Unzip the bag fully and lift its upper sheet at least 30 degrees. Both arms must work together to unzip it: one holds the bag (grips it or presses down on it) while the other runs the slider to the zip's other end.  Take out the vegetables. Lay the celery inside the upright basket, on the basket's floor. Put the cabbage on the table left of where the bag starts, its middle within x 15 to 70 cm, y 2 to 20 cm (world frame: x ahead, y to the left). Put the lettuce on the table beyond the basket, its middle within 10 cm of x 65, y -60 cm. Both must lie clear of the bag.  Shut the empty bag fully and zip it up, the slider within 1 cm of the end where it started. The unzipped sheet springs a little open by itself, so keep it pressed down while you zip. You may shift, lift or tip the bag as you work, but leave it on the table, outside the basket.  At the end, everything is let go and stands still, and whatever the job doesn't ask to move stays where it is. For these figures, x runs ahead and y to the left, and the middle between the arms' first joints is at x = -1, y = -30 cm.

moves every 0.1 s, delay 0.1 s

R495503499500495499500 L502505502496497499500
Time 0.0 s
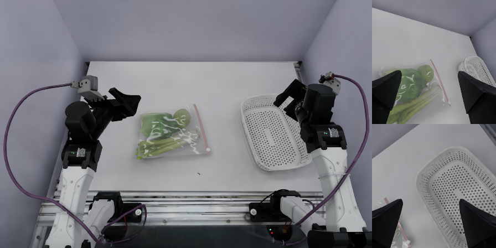C560 R591673370520549585584535459085 L454662369533513594581445480084

R490506498500490498500 L505509504492494498500
R479513496500479494492 L509520509483488495500
R470515495502469491492 L511526513476481492500
R463515494504461489489 L510529516471475490500
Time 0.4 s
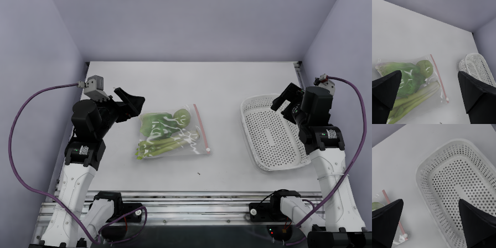C560 R586679368510553584590532469077 L459668370530525592580440490084

R458514495506456489494 L507532517468470490500
R456513496507454488490 L504534516467467490500
R455513497507453488494 L503536515467466491500
R455513496508453488490 L503534512467467490500
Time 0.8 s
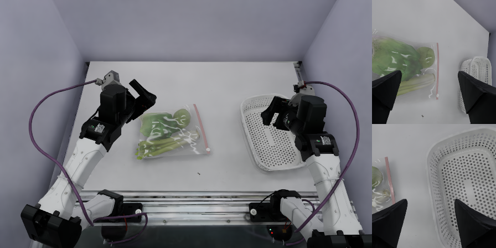C560 R577686366485554583597525501069 L465679376516551585574438524084

R454514496508452489494 L504534510467467490500
R453518494507451489490 L506535509467468490500
R453518493507451489494 L509537506466469491500
R453519492507451490490 L510537504466470491500
